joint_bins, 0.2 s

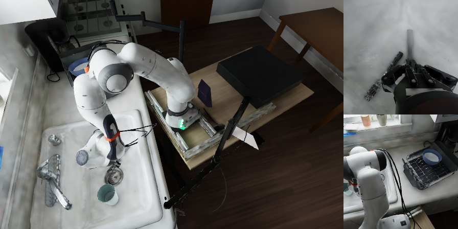R joints -10 45 12 -123 -34 145 3, 432 16 -172, -29 -17 -94, -51 86 0, 19. Camera 336 534 922, -28 -49 -82, -87 49 0

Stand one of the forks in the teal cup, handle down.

127 127 128 127 128 129 129 1
